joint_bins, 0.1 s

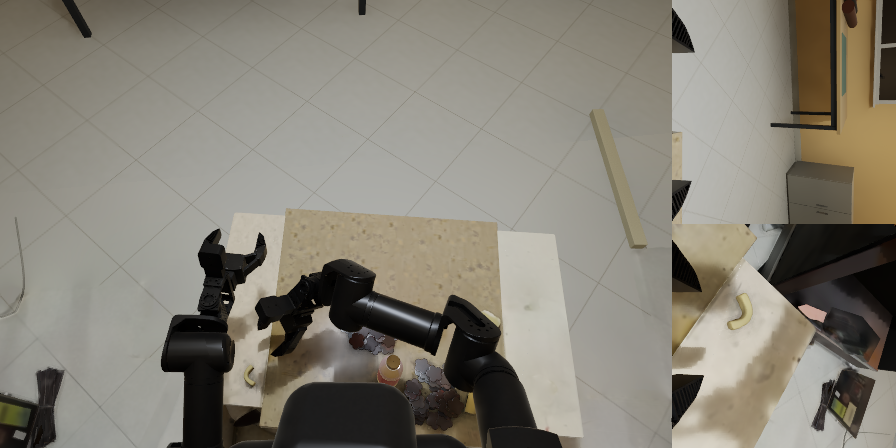R joints -54 -9 78 -77 -7 23 62, 351 176 101, -31 56 -77, 87 48 0, 66. L joints -2 9 1 -119 8 41 -6, 585 231 241, 96 -15 -25, -15 -99 1, 94. Camera 35 -4 1244, 49 1 -87, -3 -100 -2

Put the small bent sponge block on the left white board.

done
